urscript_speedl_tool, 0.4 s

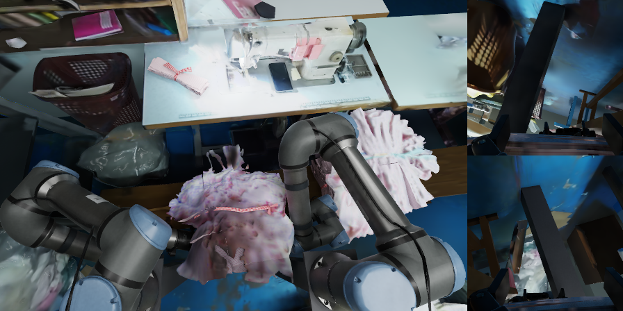R 177 1070 62, -77 52 -38, 23 -32 -92, 88. L -61 1059 22, 86 49 -13, -4 31 95, 87. Camera 792, 3 92 38, 100 -3 0

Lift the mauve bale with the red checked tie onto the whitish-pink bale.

speedl(in_tool([0.000, 0.000, 0.000, 0.00, 0.00, -0.01]), a=5) # right
rq_move(0) # right
speedl(in_tool([0.000, 0.008, -0.013, -0.03, 0.00, 0.00]), a=5) # left
rq_move(1) # left
